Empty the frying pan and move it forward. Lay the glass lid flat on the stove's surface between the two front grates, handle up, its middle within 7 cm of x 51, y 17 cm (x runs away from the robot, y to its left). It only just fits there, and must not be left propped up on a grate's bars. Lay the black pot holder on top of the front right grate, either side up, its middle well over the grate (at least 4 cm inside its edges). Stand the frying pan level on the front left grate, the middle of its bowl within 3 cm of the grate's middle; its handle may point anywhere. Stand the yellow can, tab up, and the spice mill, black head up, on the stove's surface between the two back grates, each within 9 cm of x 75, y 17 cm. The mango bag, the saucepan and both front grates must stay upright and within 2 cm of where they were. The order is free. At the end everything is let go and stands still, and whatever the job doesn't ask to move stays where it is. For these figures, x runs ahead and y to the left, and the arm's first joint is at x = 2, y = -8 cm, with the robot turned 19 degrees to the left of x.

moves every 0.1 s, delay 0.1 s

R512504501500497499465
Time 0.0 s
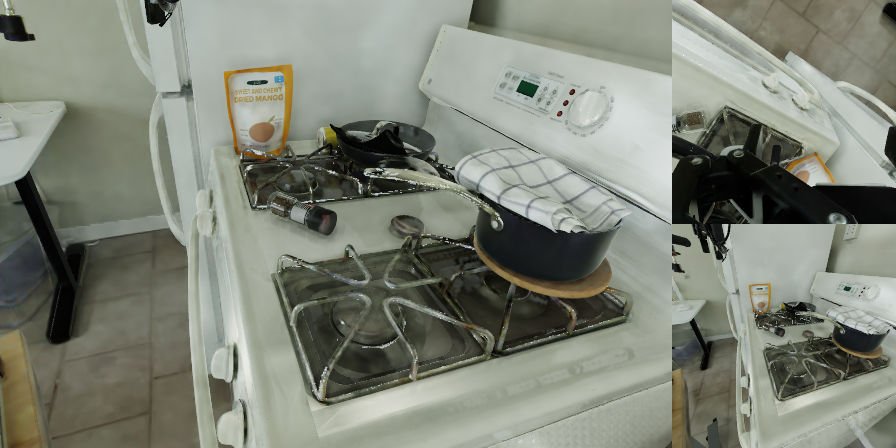C532 R436515396488597519423478560088e384456279

R525508502500494498465
R534510503499493498468
R534509503499493498478
R532508503499493498488
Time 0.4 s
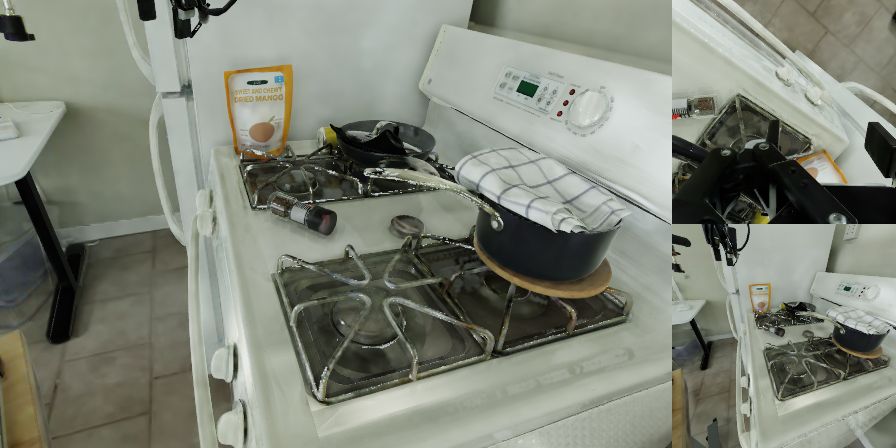C532 R446518397489598518417481553060e388455283

R532509502499492498500
R533509503499492498500
R533509503500493498500
R533509503500493498500
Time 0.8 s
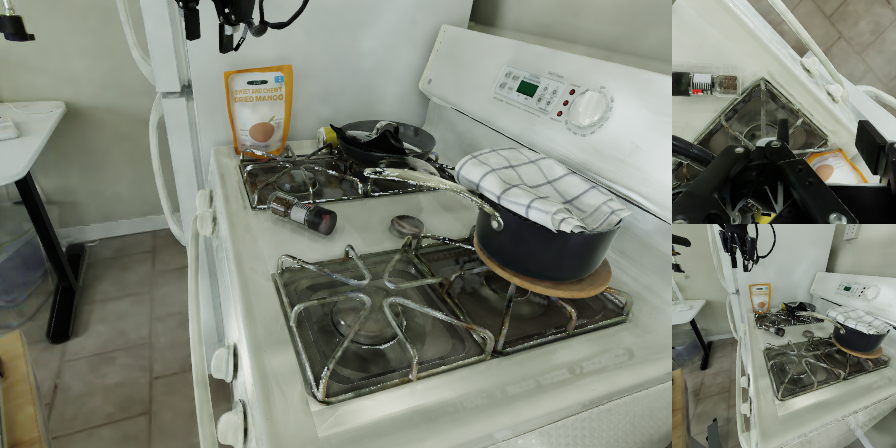C532 R460522398490598515411484543053e395454290

R532509503499493497500
R533509503499493497500
R533510503499492498500
R533511502500492498500
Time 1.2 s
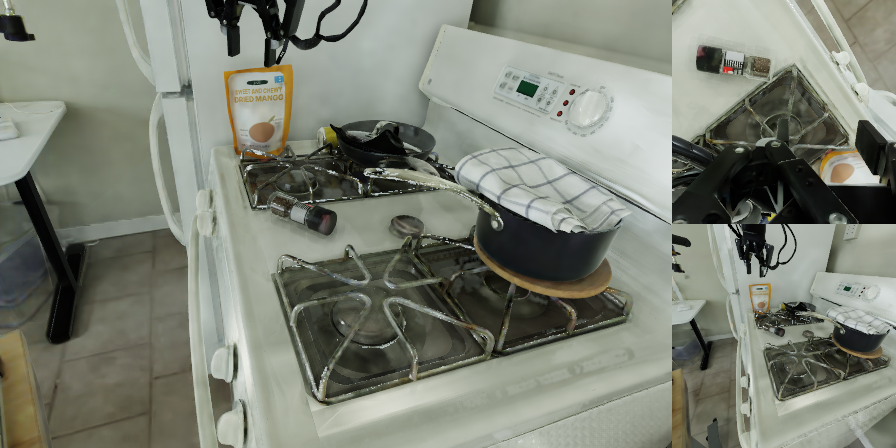C532 R474526399492599513407488533053e402454297

R532510503499493498500
R531510502499493498500
R532510502499493498500
R533511502500493498500
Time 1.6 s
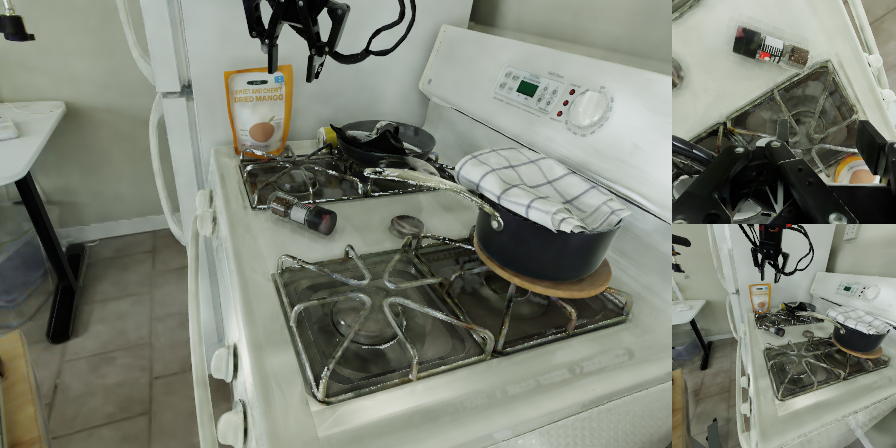C532 R487531399493599512403491523053e410456304

R533511503500493498500
R532511503499493498500
R532512503499493497500
R531512502499493497500
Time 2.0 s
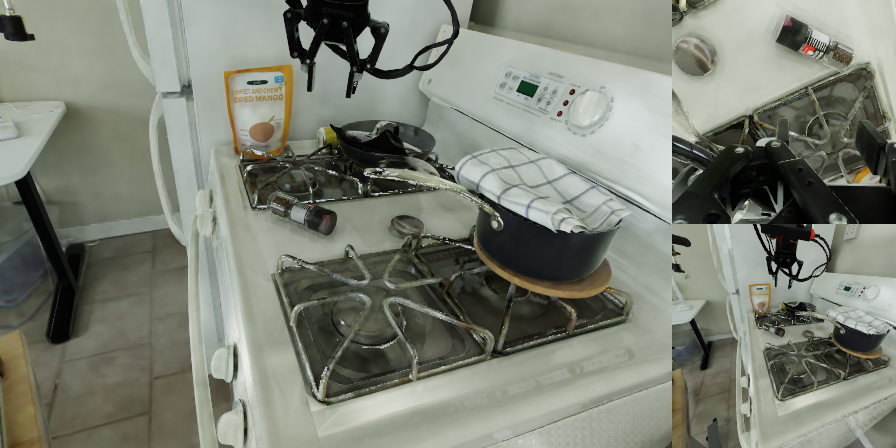C532 R501537400495599510401494512053e418459310

R531512501499493498500
R532512502499493498500
R533512503500492498500
R532512503500492498500
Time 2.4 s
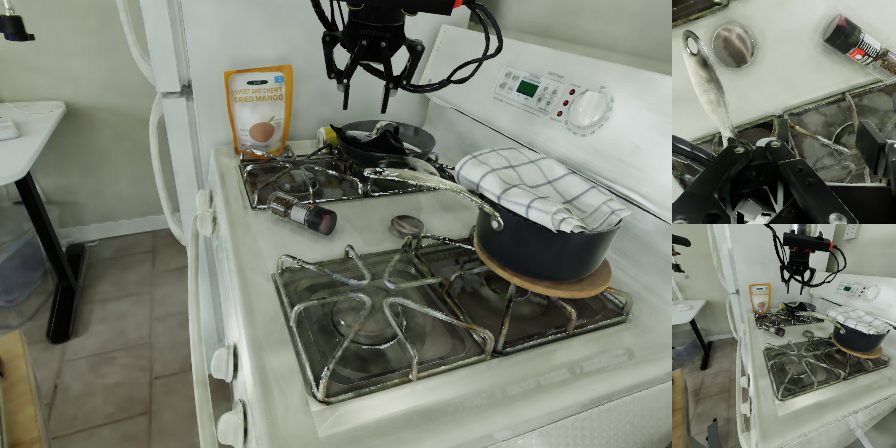C532 R514542401498600509400498501053e425463316

R531511502499493498500
R518507502499497499500
R515506502500497499500
R515504500500496499500
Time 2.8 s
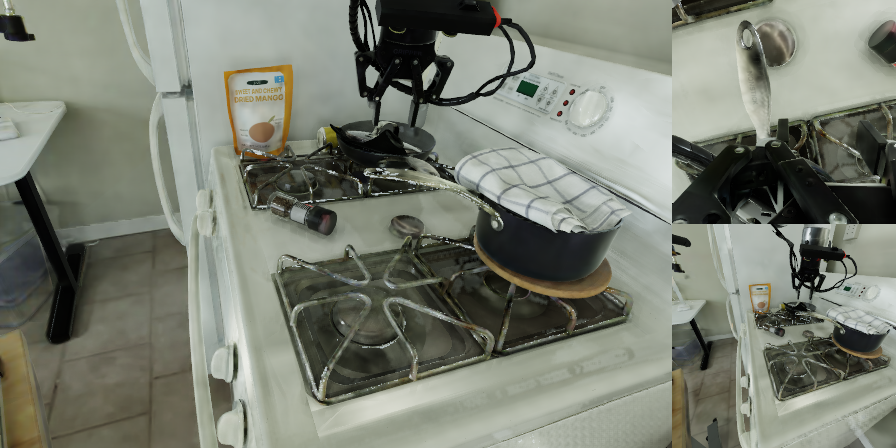C532 R524547402499600508400500493053e432468321

R519507500500496499500
R514506501
R509502502500498499500
R508501501499498499500
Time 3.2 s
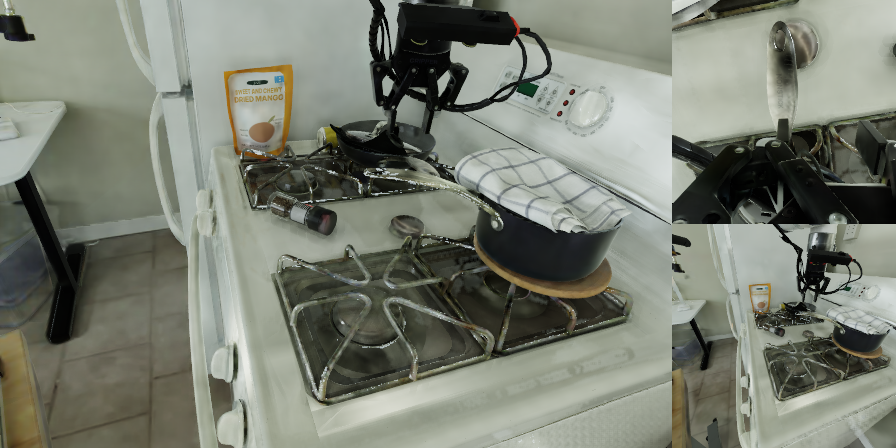C532 R530549402501600508401501488053e436471323

R509504500499498500500
R508504500
R507502500500498500500
R506501501
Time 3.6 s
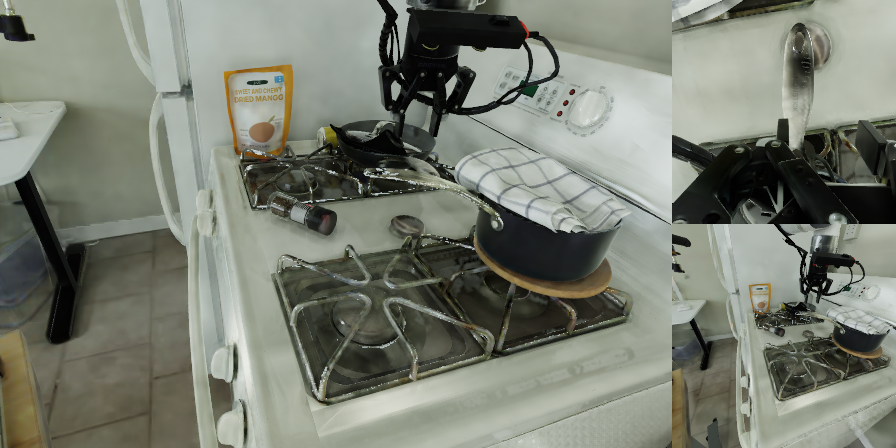C532 R534551402501600507401502486053e438473324

R507502501500499500500
R505502500
hold
hold
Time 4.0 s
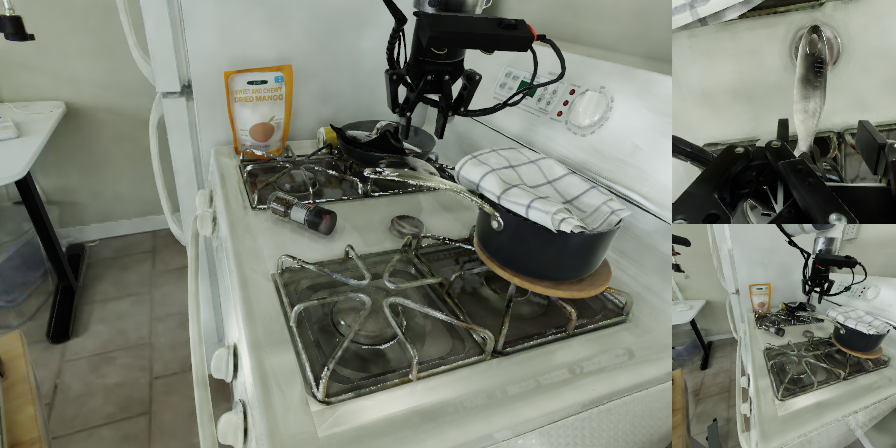C532 R536552402501600507401502484053e440475325

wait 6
R502511500
R504521500499499501500
R505519501
R504515502
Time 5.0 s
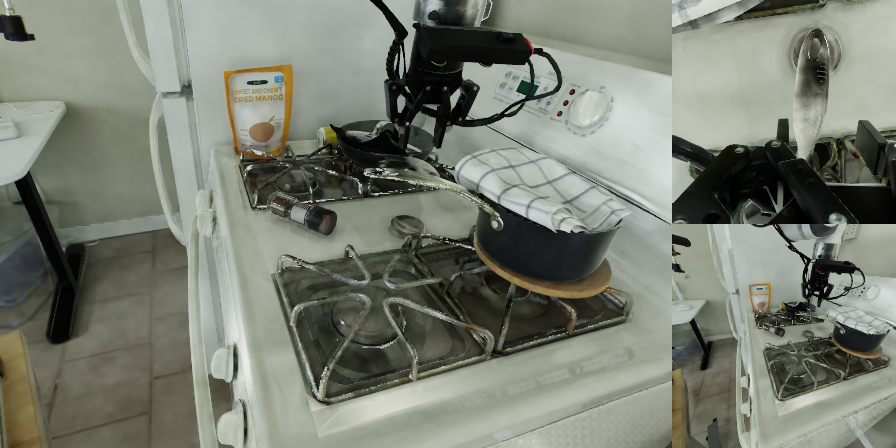C532 R536557402500600506401501484053e441475326

R502510501
R501514500
R502513501
R501509502
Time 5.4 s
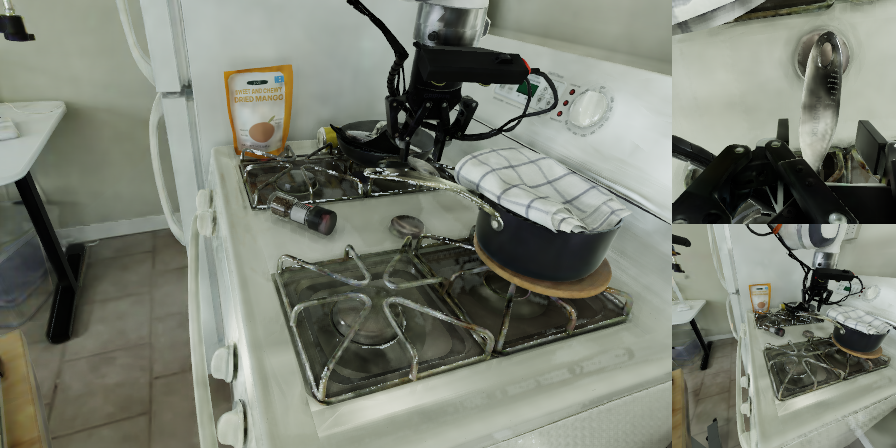C532 R537562402500600506401501483053e442477327

R501507501
R501507501
R501508501
R501508501
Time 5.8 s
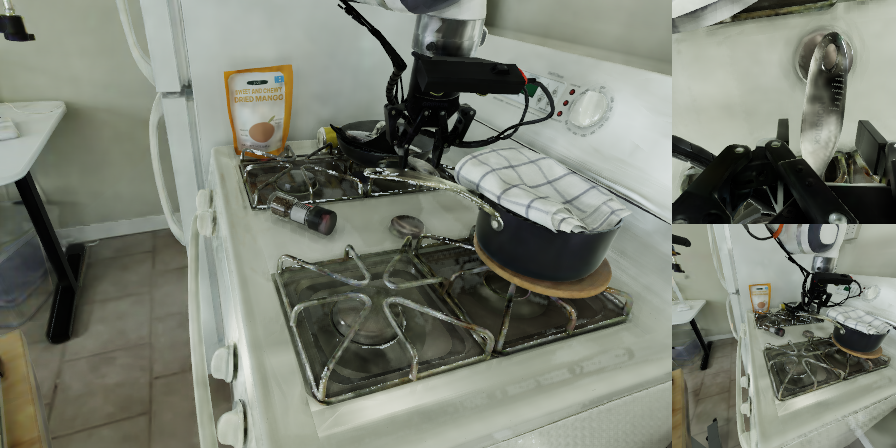C532 R537565402500600506401501483053e442477327

R501506501
R501503501500500500460
R501501501500500500460
R501501501500500500460
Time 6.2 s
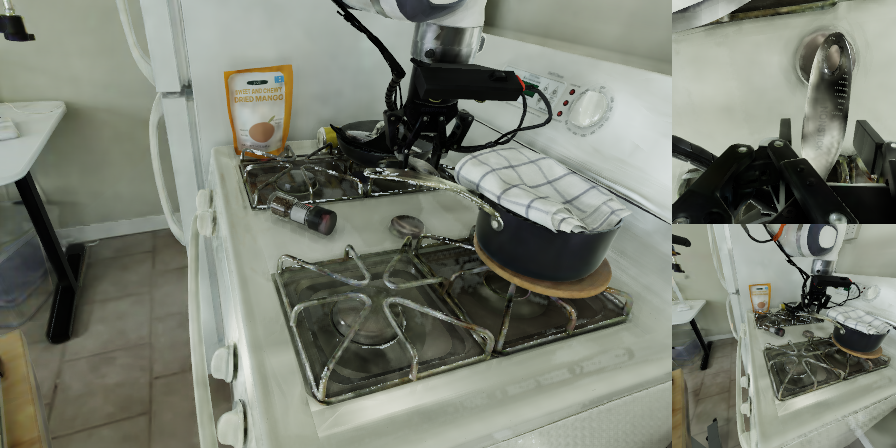C532 R537566403500600506401501483044e443478327

R501501500500500500462
R501502500500500500471
R501502500500500500471
R501502500500500500471
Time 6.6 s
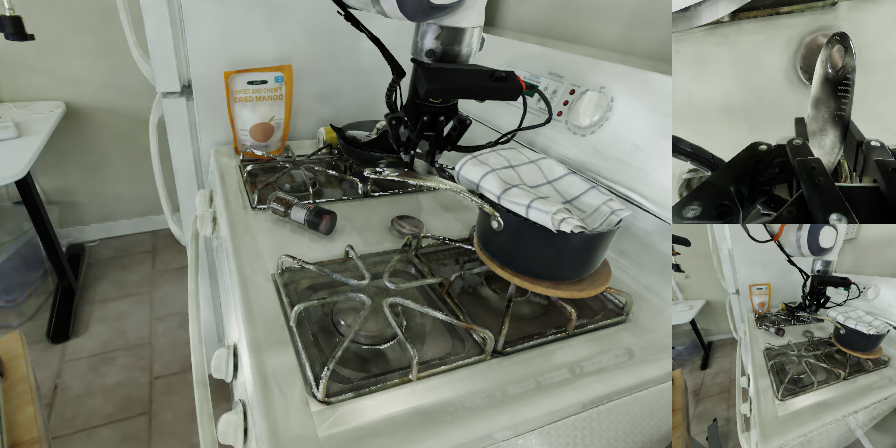C532 R537567403500600506401501483030e443478327

hold
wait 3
R489500500500507500490
R477500499500514500490
R468499499500517499490
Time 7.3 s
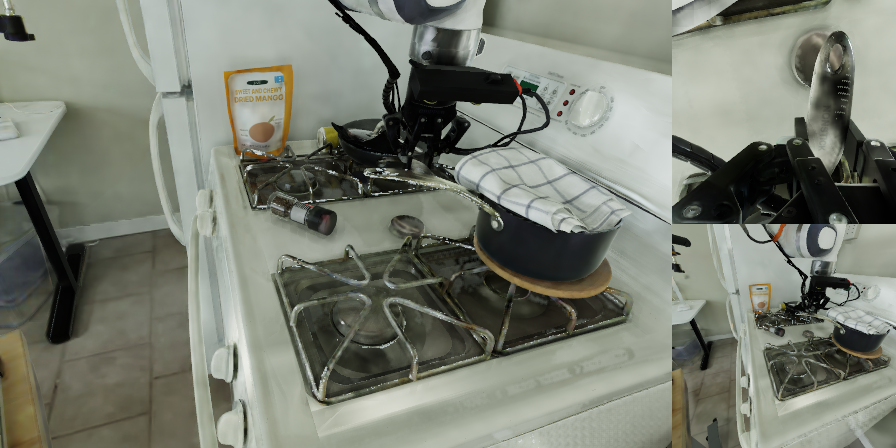C532 R535567403500600506400500491030e441477327

R465498498499516499490
R465499501499516500490
R466499502500516500490
R467499503500516500490
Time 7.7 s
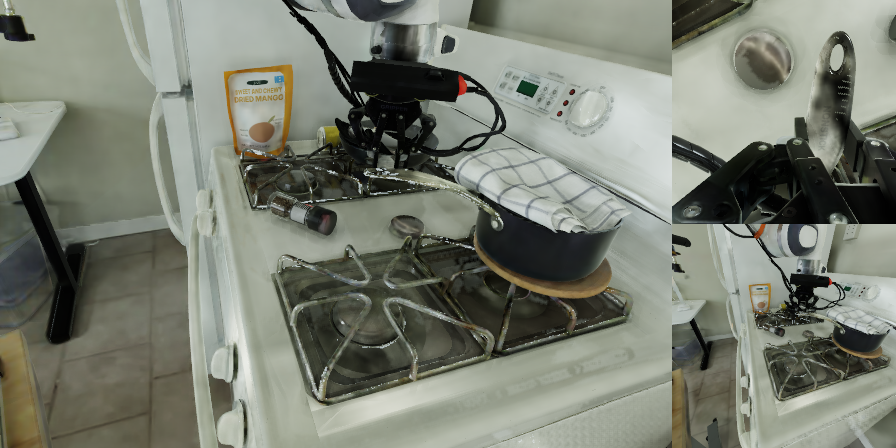C532 R522567404502600506402501517030e433470324

R466499504500515500490
R466498506499515500490
R468498506499515500490
R469498506499514500490
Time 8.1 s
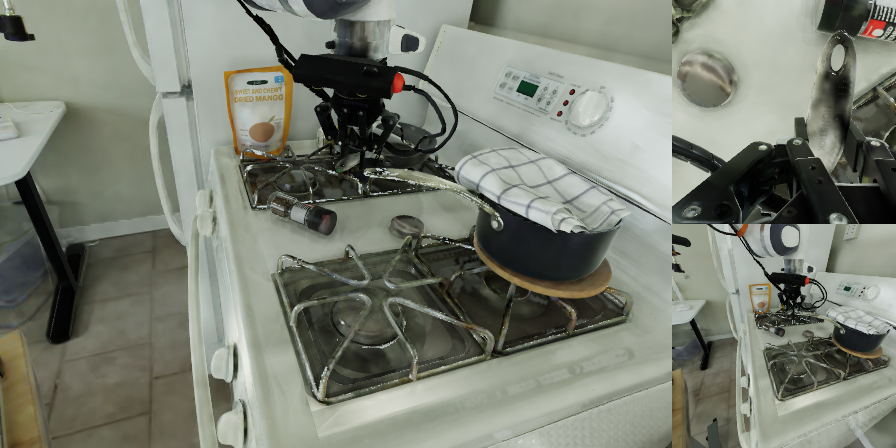C532 R509567407503600505409501541030e426465322

R470497506500513499490
R468497505500512499490
R467497504500511500490
R468497502500509500490
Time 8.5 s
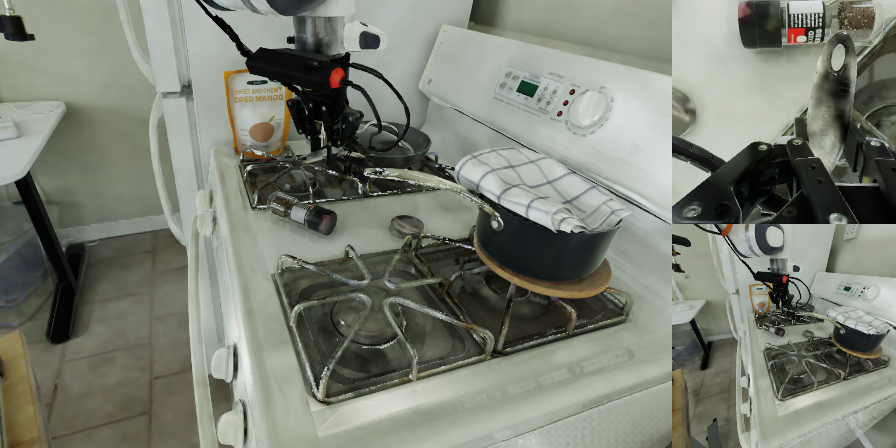C532 R496567410504600504419501558030e420463320

R469497502500509500490
R467497500500508499490
R467497498500506499490
R468497495500505500490
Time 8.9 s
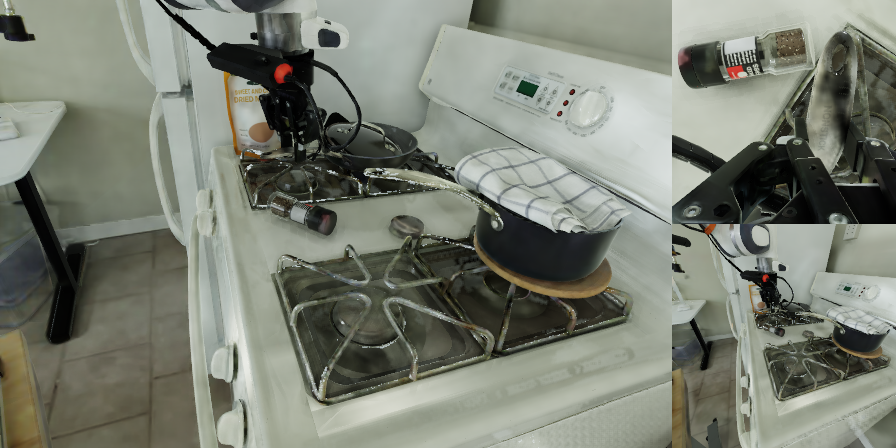C532 R483567412505600504427501568030e415460317

R469497494500504500490
R468497493500503500490
R467497493500502499490
R468497491
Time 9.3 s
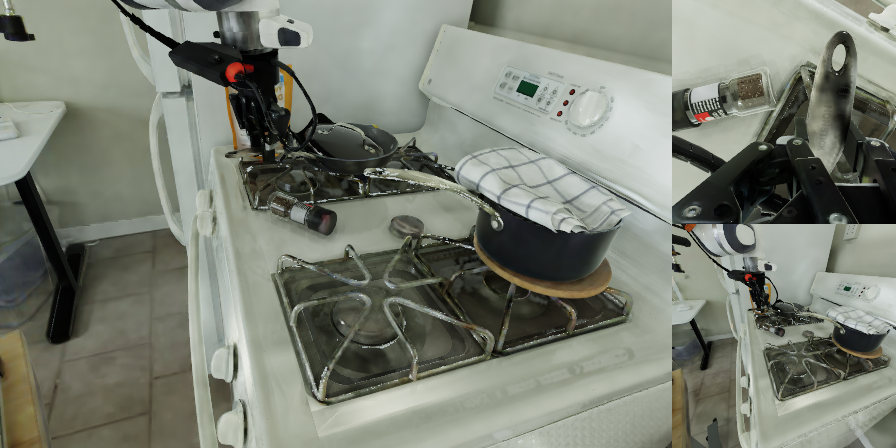C532 R470567411505600503431501573030e410458312

R470498490500501500490
R482497493
R484497493
R483499493
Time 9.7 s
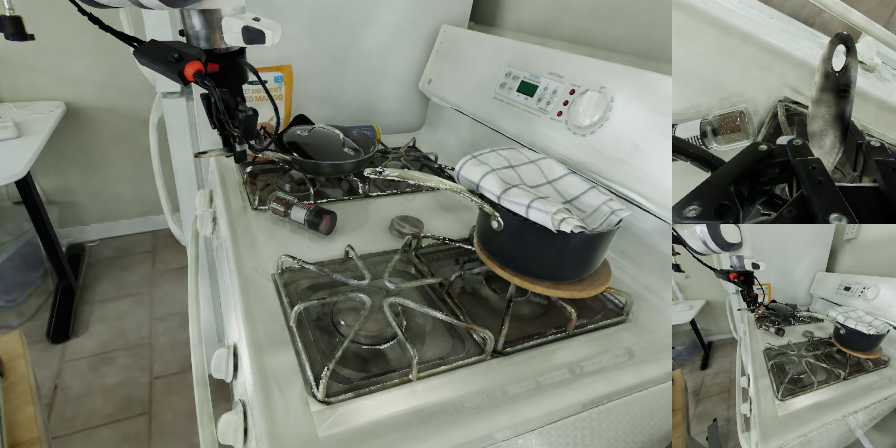C532 R461567408505600503432501574030e406456306

R479499491
R485499493
R490499495
R491499496
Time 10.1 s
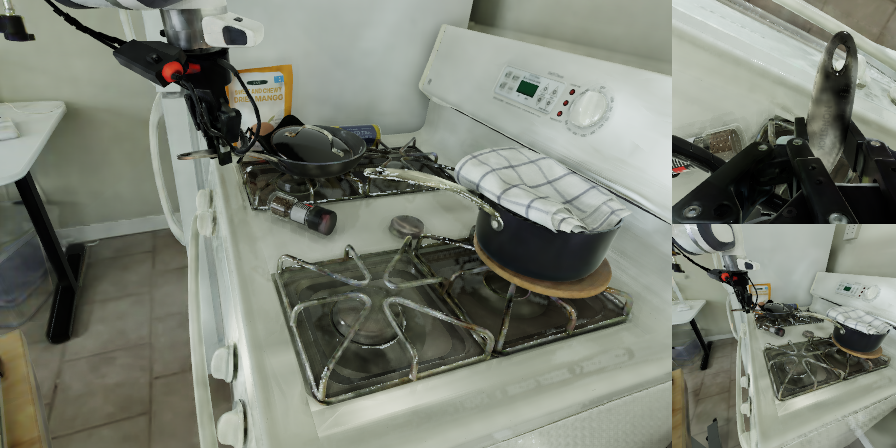C532 R455567406505600503432501573030e404455303

R488499495
R489499495
R490500495
R491500495
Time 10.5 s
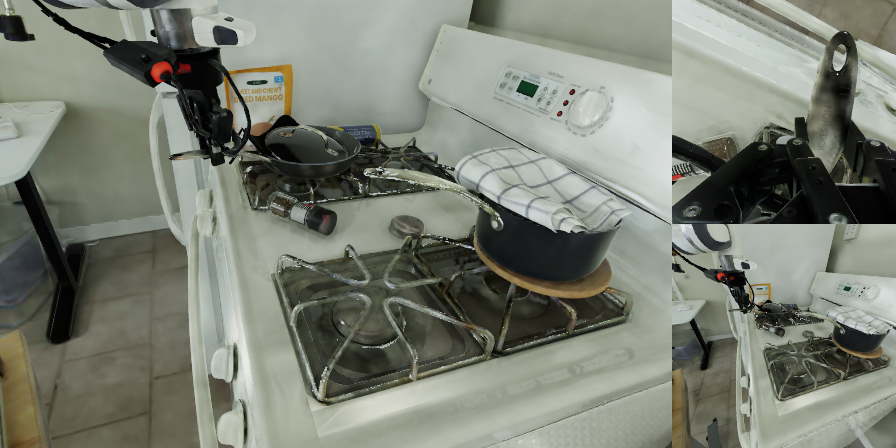C532 R452567405505600503432501574030e403455302

R490500495
R493500496
R496500497
R497500497
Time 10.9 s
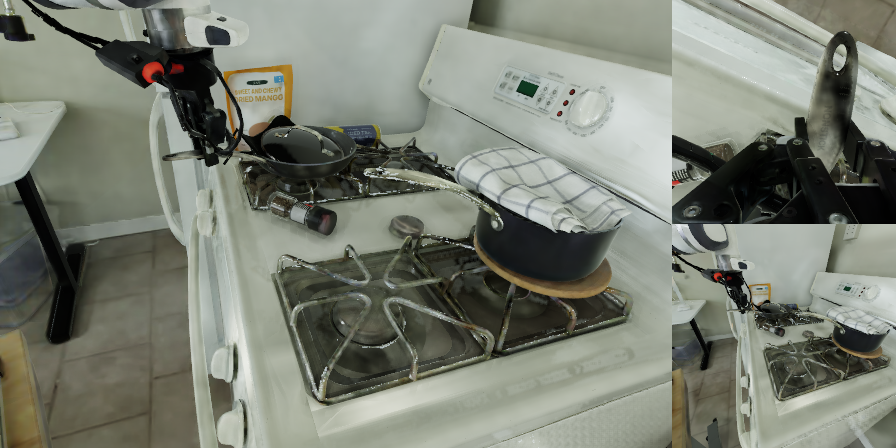C532 R450567405505600503432501574030e402455301

R497500497
R497500497
R498500498
hold
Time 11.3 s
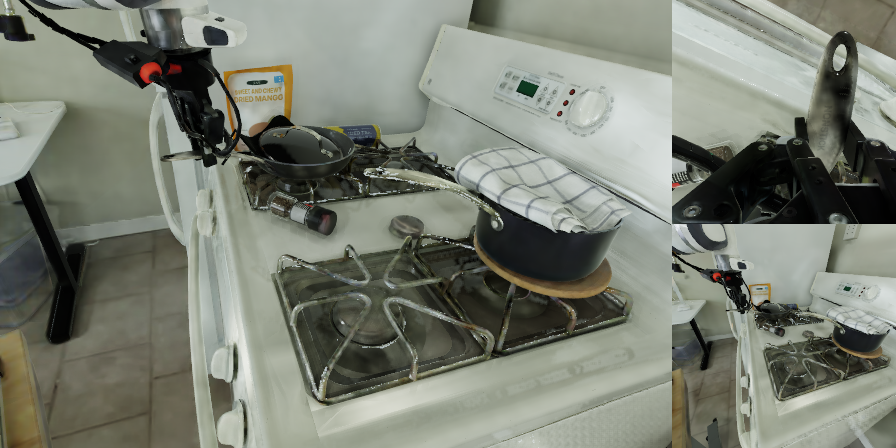C532 R449567404505600503432501573030e402455300

hold
R500500499500500500523
R500500499500500500523
R500500500500500500523
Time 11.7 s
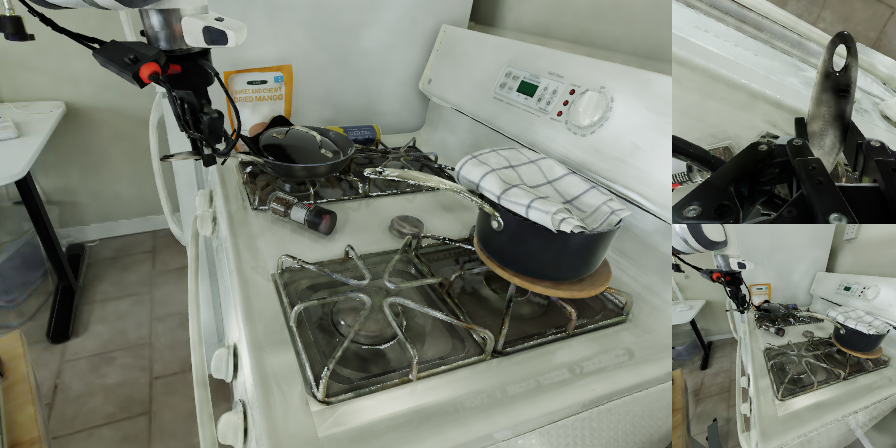C532 R449567404505600503432501573034e402455300

R502498502500500499515
R502485501500502500505
R501475500499504501500
R504472498497510503500
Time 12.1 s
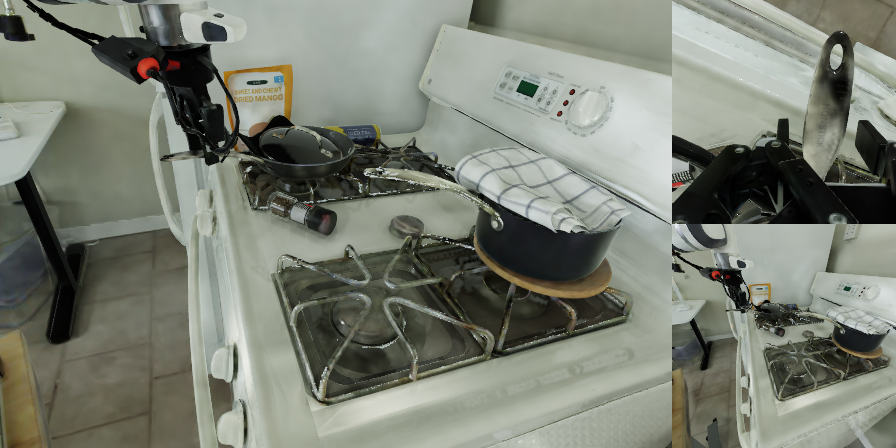C532 R449564404505600503434501575053e402454300

R509480497496516505500
R518492497495517505500
R523497497496516505500
R525499496496516506500
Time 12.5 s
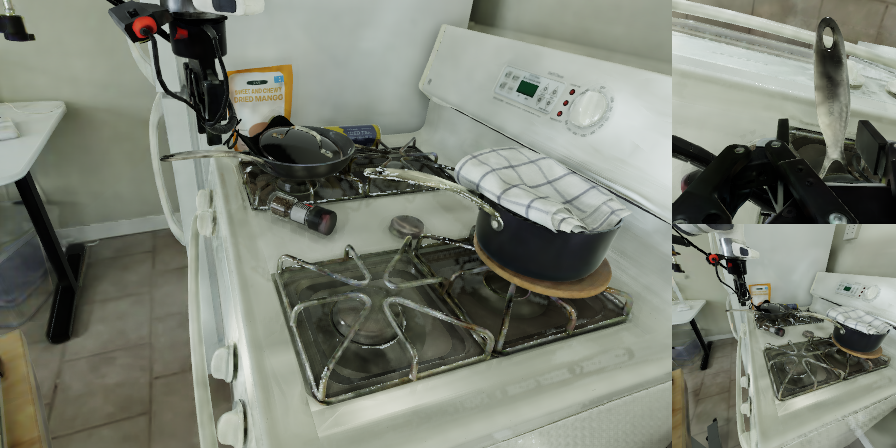C532 R454557402498600497452502588053e403455301

R526499496496516506500
R526501496495516505500
R526503497495517505500
R526505496496517506500
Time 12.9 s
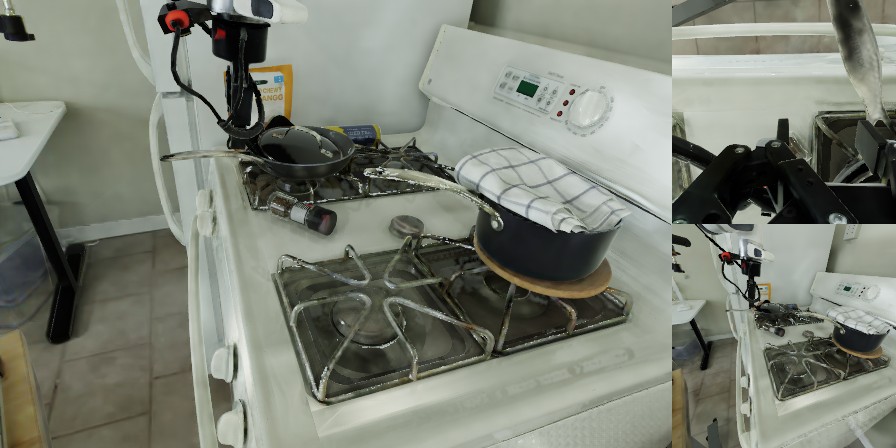C532 R465557399488599492475504597053e409456307

R528504495496516506500
R527506495496516505514
R527508497496516505514
R527510496496517505512
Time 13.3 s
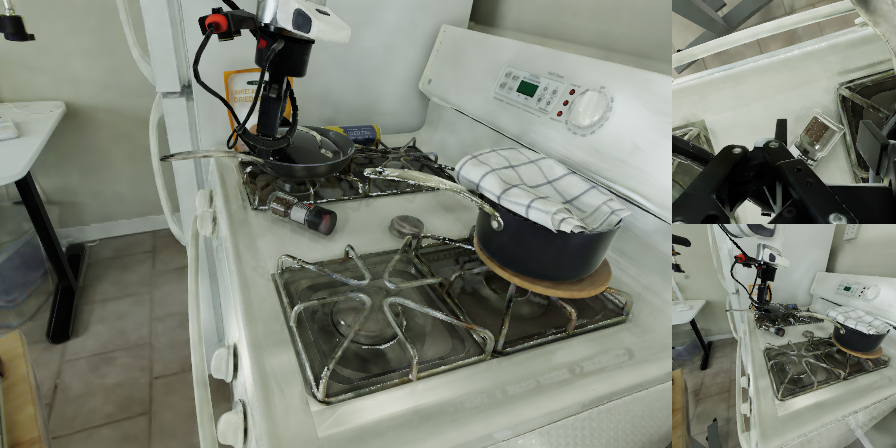C532 R476560397478597491500509600060e416460314

R528511496496517506500
R528511496496516506500
R528511496496516505500
R517507499497509503500
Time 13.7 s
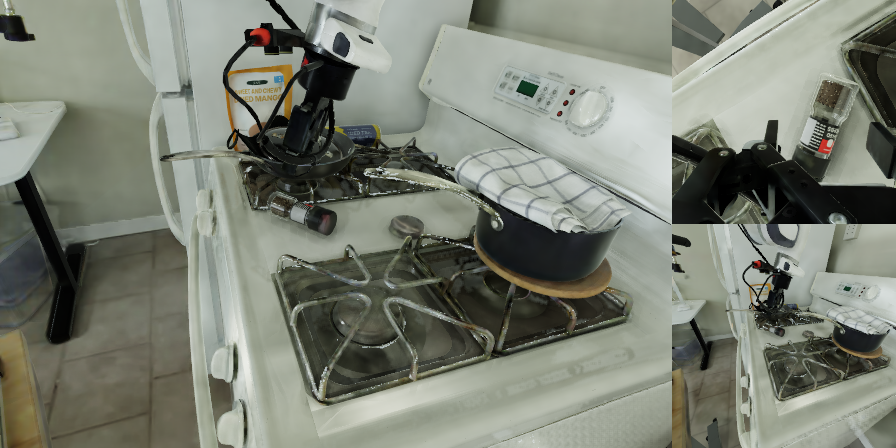C532 R488565394468595492524516596067e424464320

R513505499498507503500
R513505499498510503500
R518508496498510503500
R513507498498506502500
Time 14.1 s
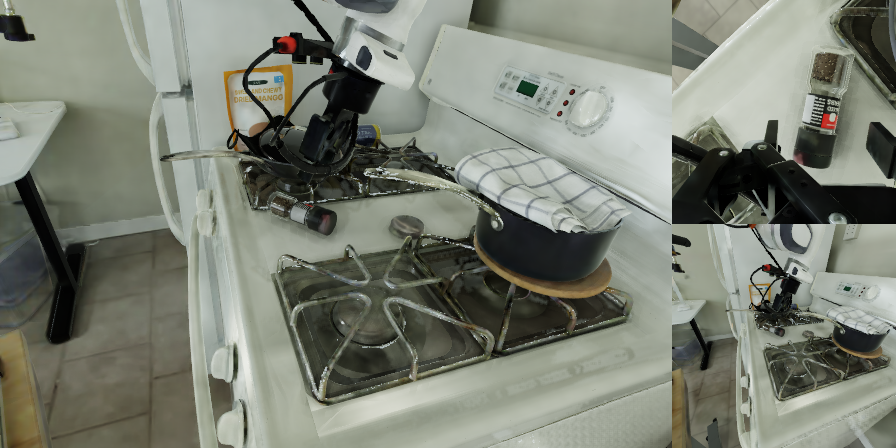C532 R495568393463593494537521591067e430468324

R507503501498504502500
R507502501499505502500
R509504499499505502500
R508504499499504501500
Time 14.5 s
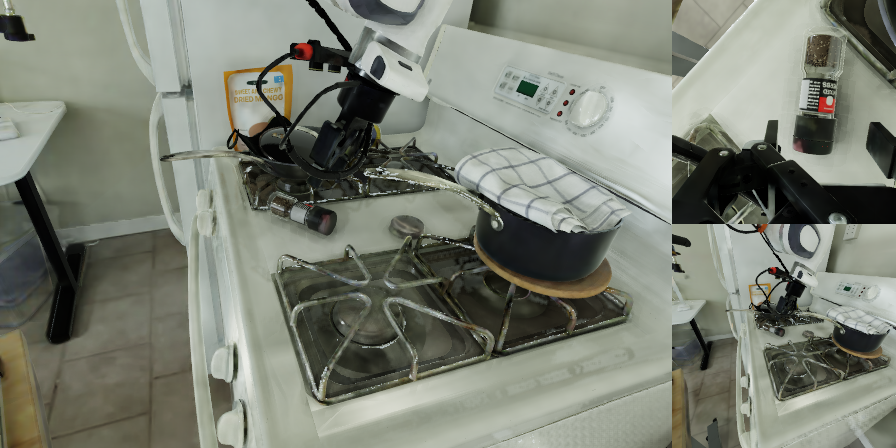C532 R498569392460592495543524587067e433471326

R507503500499504501500
R507502499499504501500
R507503498499504501500
R504502500
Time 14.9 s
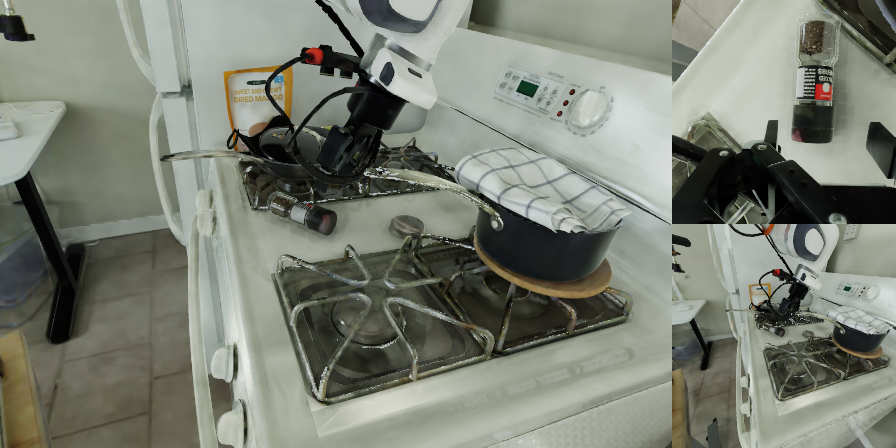C532 R501571391459591496547525584067e435472327

R501501501
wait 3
R498512499499501501500
R494523497498502501500
R493531496
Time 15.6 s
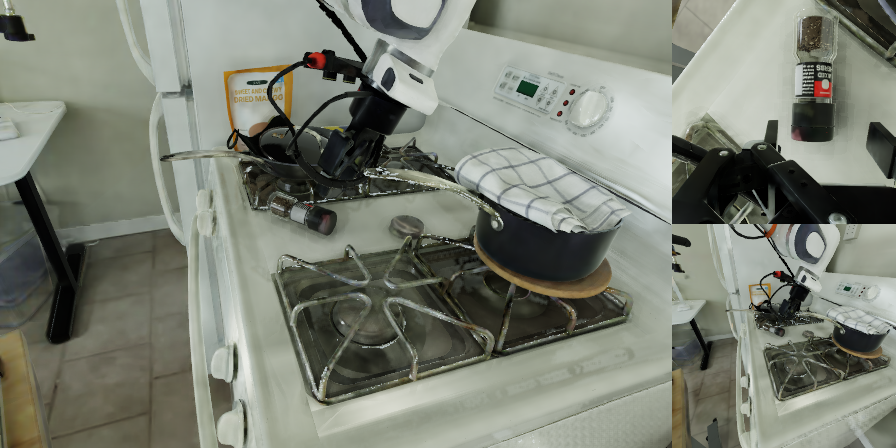C532 R501574391457590495549527583067e436473327

R492529496
R494521496
R496516496
R498507499500500500460
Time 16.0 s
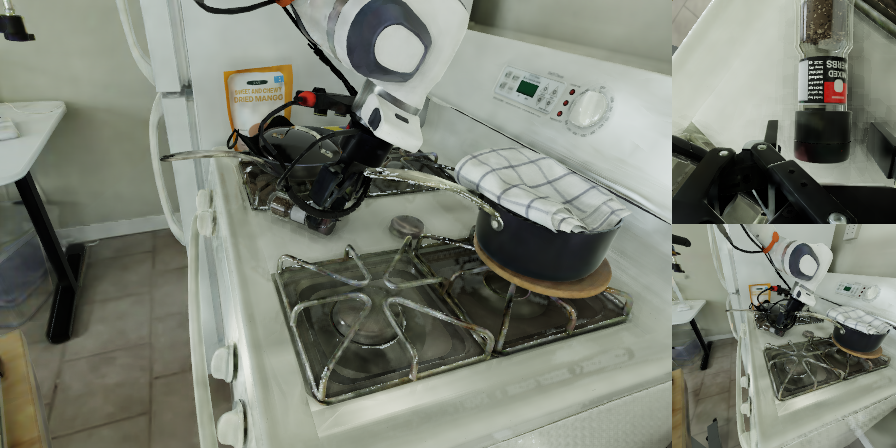C532 R498585389457590495550528582067e437474328

R499503500500500500460
R500500501500500500460
R500500500500500500460
R500501500500500500460
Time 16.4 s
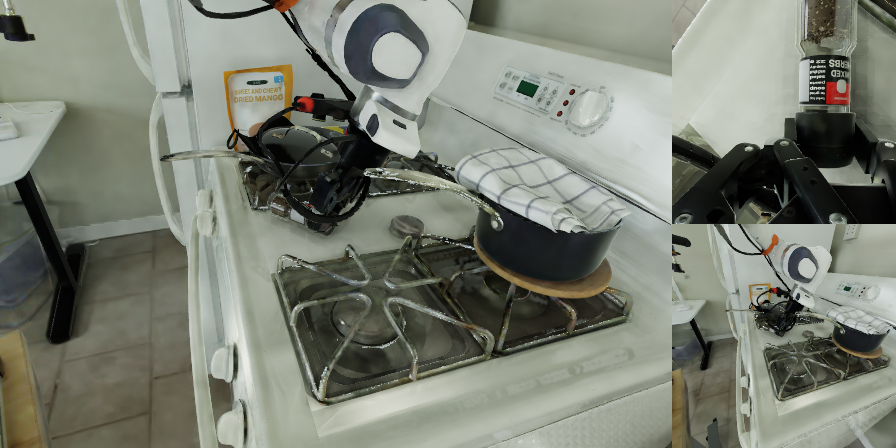C532 R497586389457590495550528582043e437474328

R500501500500500500460
R500493500500499497460
R501485499500498495460
R500480498500496491490
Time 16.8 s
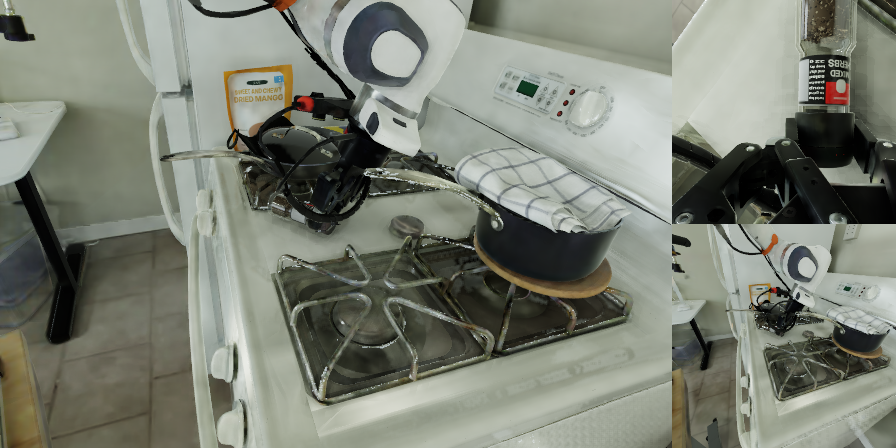C532 R498585389459591494549527583042e436473328

R500483497500494489490
R500489497499494488490
R500491497499495490490
R501494497500498494490
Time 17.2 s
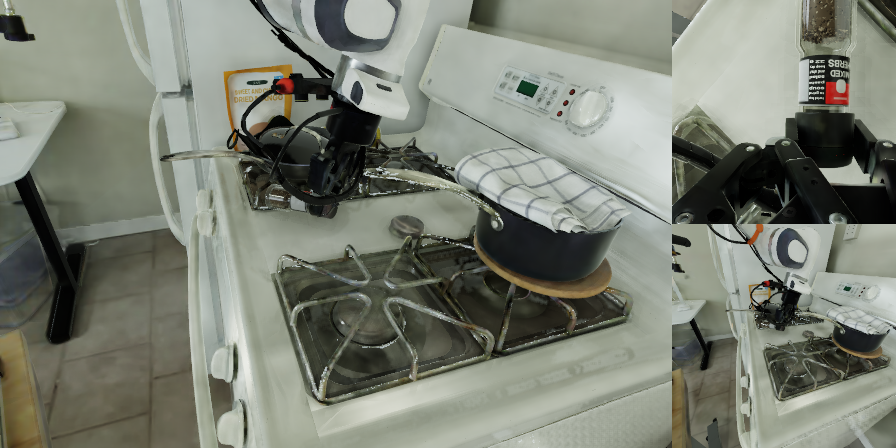C532 R498578389474596491546520587042e429468324

R500498497
hold
hold
hold
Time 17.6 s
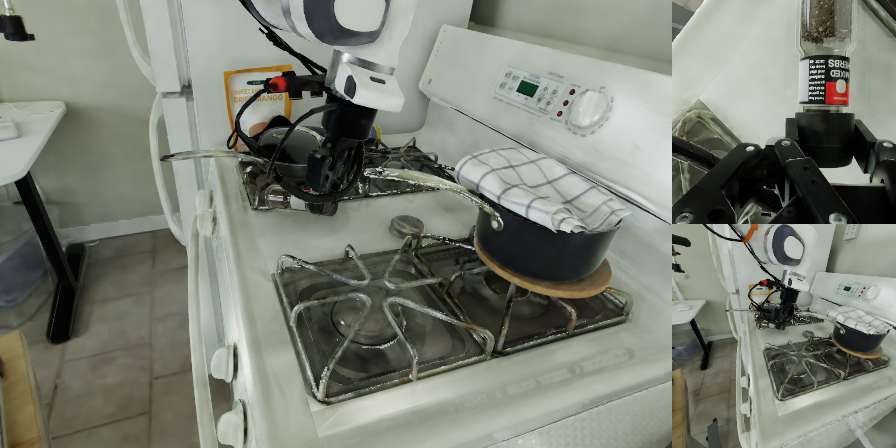C532 R498577388477597491546518587042e427466322

hold
R507495501500496494490
R514491503500493488490
R516489503499492484490
R516491502499493484490
R518491502500493483490
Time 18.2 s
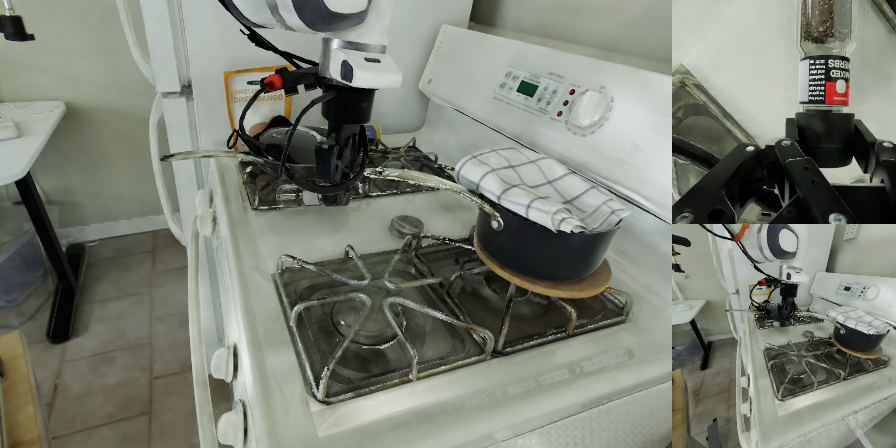C532 R504573390496599490539511591042e424464320

R517490502500492484490
R516490501500492484490
R517490502500492484490
R519491503500492483490
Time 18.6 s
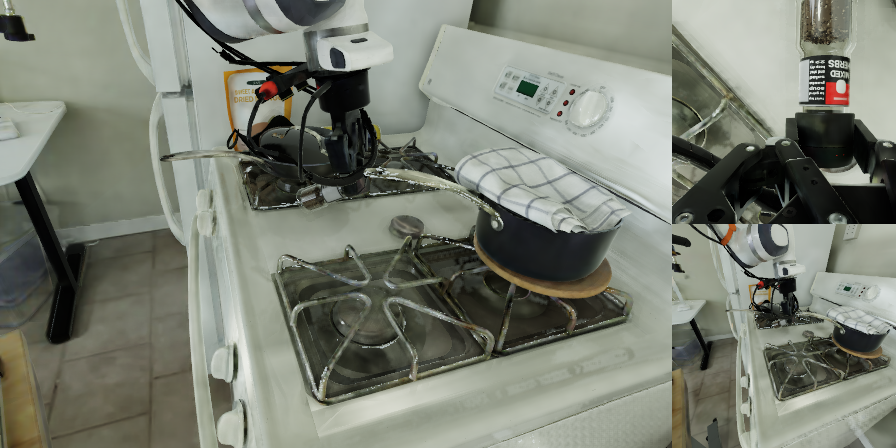C532 R512569392521597491529503596042e420462317

R519490503500493483490
R520491504500493483490
R522491505500492483490
R523491506500492483490
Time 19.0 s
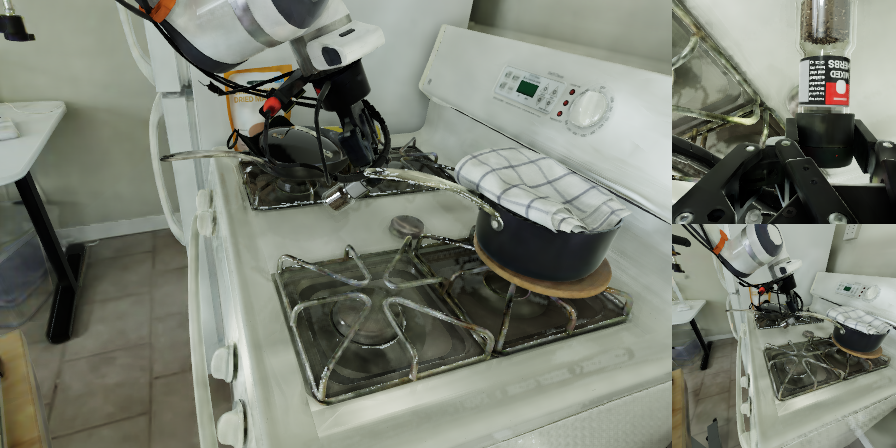C532 R521565394545589495517497598042e418461316

R524492507500492484490
R526493509500492484490
R528494510500492483490
R530493512500493483490
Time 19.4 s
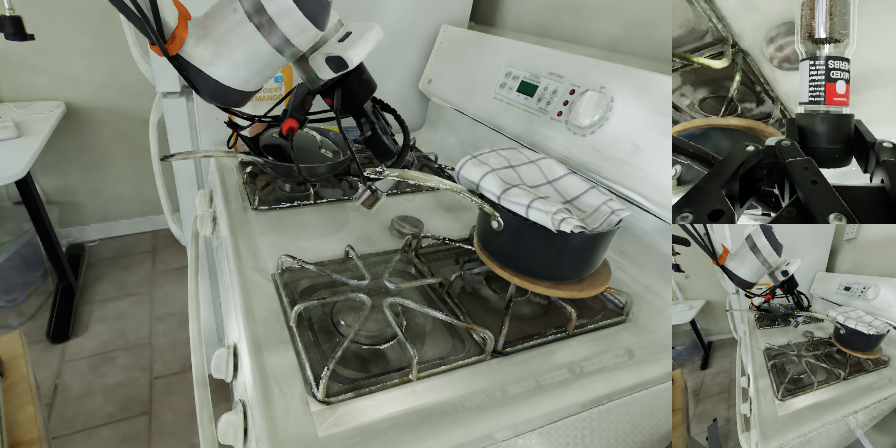C532 R531561397565576502504495600042e420462317

R531494513500493484490
R532494514500492484490
R532496514501492485490
R531496513501492485490
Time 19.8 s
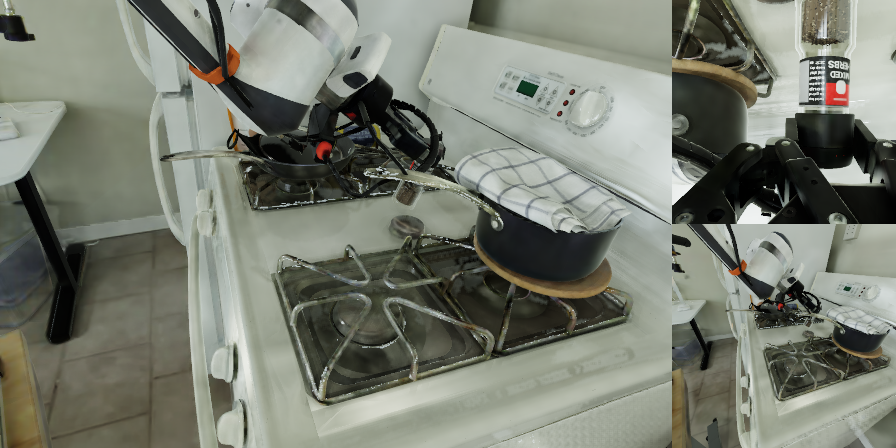C532 R543559402580559509491496600042e424466324

R529497514501493486490
R517499509501496491490
R513503508500496493490
R514504506500496492490
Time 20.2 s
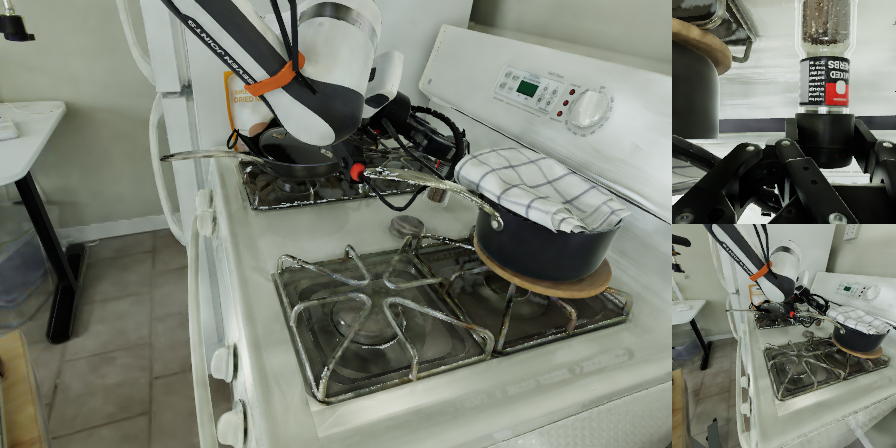C532 R553558407588545517482498598042e428471331

R516506507501496492490
R512506506501497495490
R506504504500498497490
R503506501
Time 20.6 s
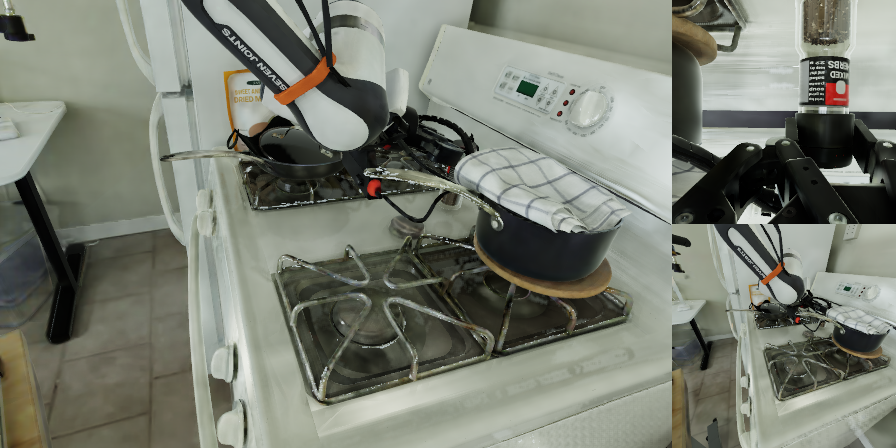C532 R558560409591536521477500597042e430475335

R502508501500500498490
R502507502
R502506501
R502506501501499499490
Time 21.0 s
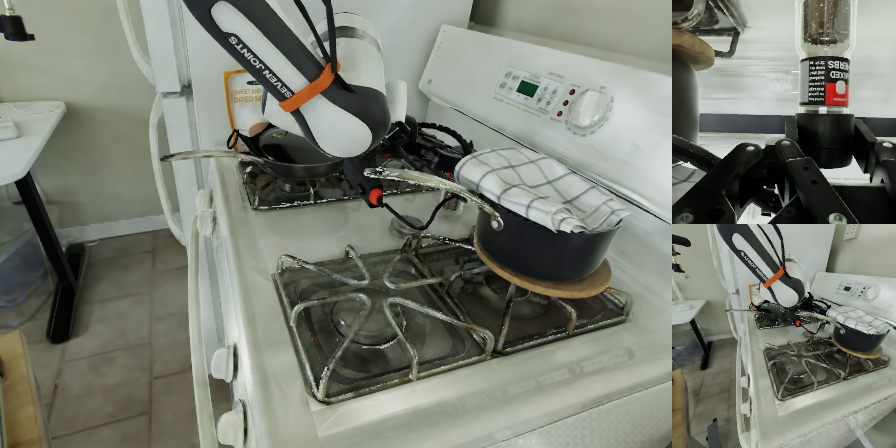C532 R559563410591535521477500597042e431476336

R503504501e507501496
R502503501e506500495
R501500499
hold
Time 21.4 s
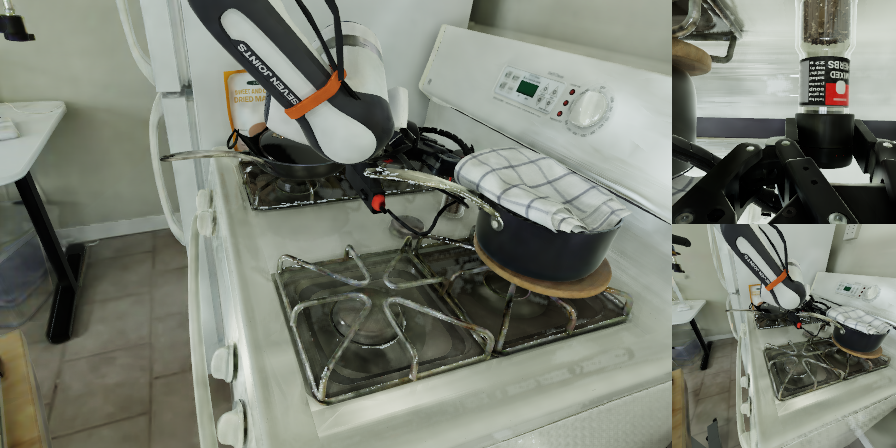C532 R560565410592533522476500597042e433477335

hold
hold
hold
R500500500500500500525
R500500500500500500525
